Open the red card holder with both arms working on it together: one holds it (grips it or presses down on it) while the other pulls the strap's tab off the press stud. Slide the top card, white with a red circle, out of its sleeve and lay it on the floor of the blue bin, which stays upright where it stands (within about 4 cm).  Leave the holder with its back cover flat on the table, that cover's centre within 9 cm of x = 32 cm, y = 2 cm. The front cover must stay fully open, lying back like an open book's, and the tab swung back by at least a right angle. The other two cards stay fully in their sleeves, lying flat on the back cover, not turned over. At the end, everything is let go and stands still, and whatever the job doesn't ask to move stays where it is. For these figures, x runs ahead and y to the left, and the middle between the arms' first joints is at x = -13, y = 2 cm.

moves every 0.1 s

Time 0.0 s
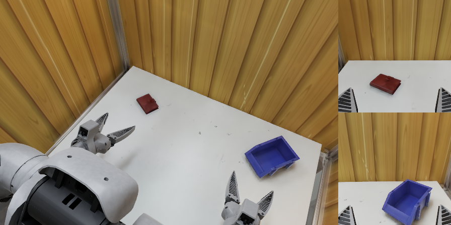C555 R566691311549535580585499448118e466641181 L447695375543538582588501453119e370639234

L504504506499498500500
L507508512498497500500
L515516526497494501500
L522523538496491502500
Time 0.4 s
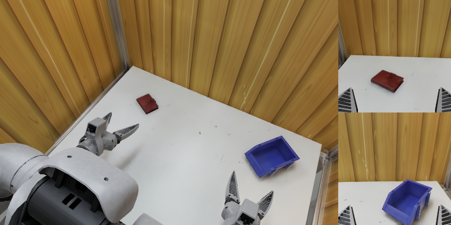C555 R566691311549535580585499448118e466641181 L451701381537543582591500459119e375652239

L527525546495490502500
L528525549495490501500
L529525550495489501500
L528526548495489501500e559548560
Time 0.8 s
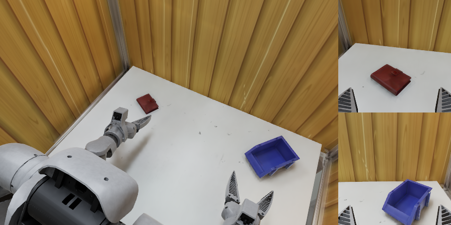C555 R566691311549535580585499448118e466641181 L460713398523551583596501473119e395678259

L524523540495486500500e558532548
L522521532496483499500
L520521525496481499500
L517520523496480499500e555505528
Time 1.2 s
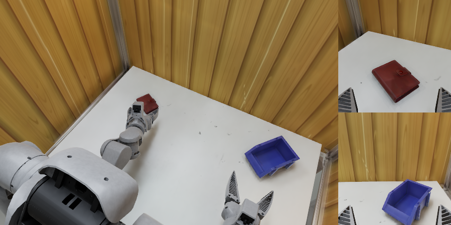C555 R566691311549535580585499448118e466641181 L466724410501556583600501498119e418686273

L517519520496481498500e547502531
L516518520497482498500
L515516517498484498500
L515512515498487498500e523499534
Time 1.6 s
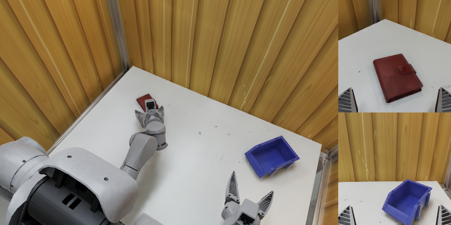C555 R566691311549535580585499448118e466641181 L471732416482561578598500522119e433686284

L509507512499492499500
L506502509500495500500
L503501504
L503500502
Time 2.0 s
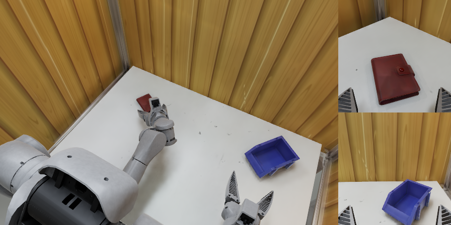C555 R566691311549535580585499448118e466641181 L473733418477561576596501528119e437686291

hold
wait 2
L500502504500498499500
L500504507500496499500
L500508513500494499500
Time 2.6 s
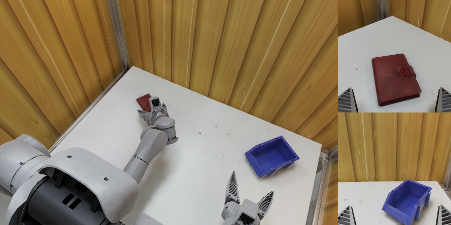C555 R566691311549535580585499448118e466641181 L472735420475561575595500532119e438686293

L500511516500493500500
L501512514500496500500
L501512512
L499511509501501500493
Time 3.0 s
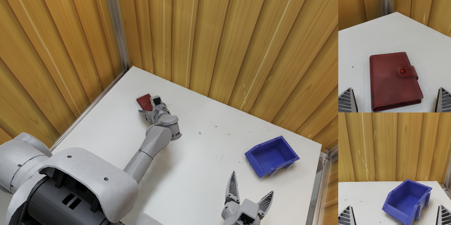C555 R566691311549535580585499448118e466641181 L472740425471562573593500537117e440685299

L499509507501501500493
L498506504
L499503503
L500501502500500500460
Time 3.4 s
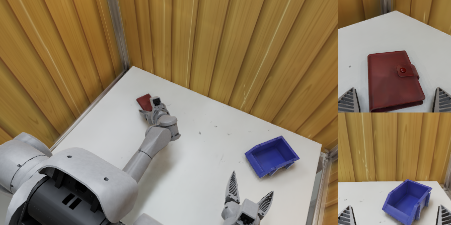C555 R566691311549535580585499448118e466641181 L471742426471561574593500536102e439685301

L500501501500500500460e496501505
L500500501500500500475e496501504
L499500501500500500487
L499500501500500500487
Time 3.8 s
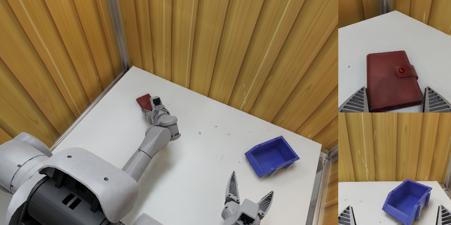C555 R566691311549535580585499448118e466641181 L471742426471561574593500536082e438686301

L499500500500500500487
hold
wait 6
R499501503499498500500 L502496498500502500490
R497503507498497501500 L503492497500504500490
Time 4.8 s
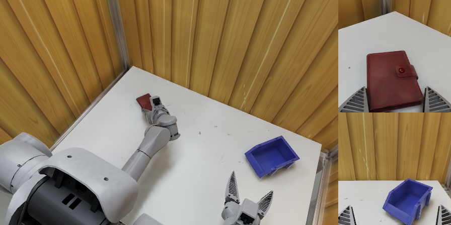C555 R565691311548537580586498449118e467643181 L472741426473561574594500535082e437686300

R494505516495492502484 L505485493500507500490
R491506523493489502484 L506478489500511500490
R489506529493486502479 L509481482500514500490
R488506532493485502488 L510487476500516501490
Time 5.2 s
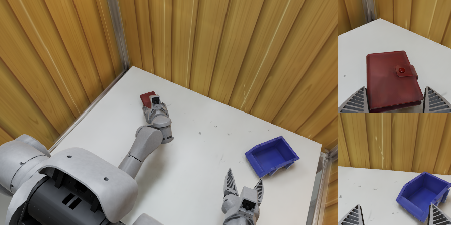C555 R561696319533547582593497464092e480658185 L476733421486561578598499519082e431688294

R489505533492485502479 L513496471499518501490
R489504534492485502486 L514501468499519501490
R490504533492485502479 L515503467500519501490
R490505531492485502487e582537549 L515503466500519501490
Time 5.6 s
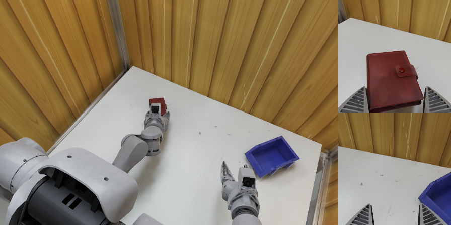C555 R555701331513559580599499485063e507678199 L484732409507561579600499492082e417689287

R490506529492485501481e584519539 L515503467500519501490
R491509527491485499488 L516502467500519501490
R491512524489487496486 L516502467500519501490
R489516524487487494493e603468535 L517502466500520501490
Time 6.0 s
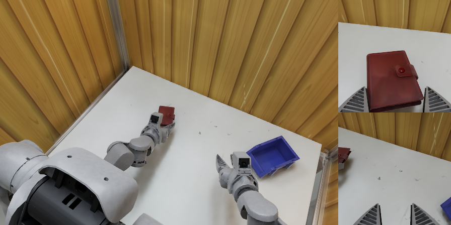C555 R547705340498567574600500503041e538679211 L492732396528561574594499465082e402688285

R484520523485485493488e597464547 L517502467500520501490
R487520523485485491491e586462557 L517502467500519501490
R494516524486486490487e568463563 L517501467500519501490
R501507528490488491492 L517501467500520500490
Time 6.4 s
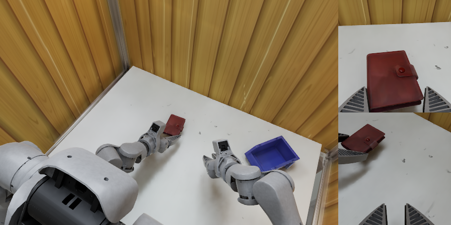C555 R535717346488582556597497525024e565668231 L500732382547562563581499441082e388685289

R496504529492489493488 L517501467500520500490
R490506528492489494492e527470562 L516500469501519501490e475489517
R489505529492488494489e522467563 L518499470501519500490
R490502533493489494494 L517501471501519500490
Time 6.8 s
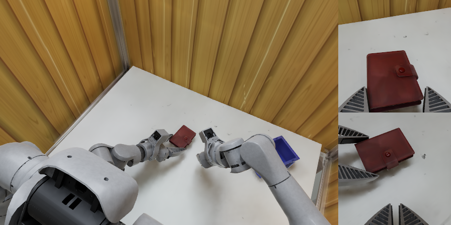C555 R528726352486591540591496542007e574658254 L507733369562562548561499421082e379680296

R488502533494489495491 L515505476501517500490
R485505529493490496495e499472556 L514509480501515500490
R490504526496493497500 L510515486501511500490
R492502527500496499500 L507518491501509500490
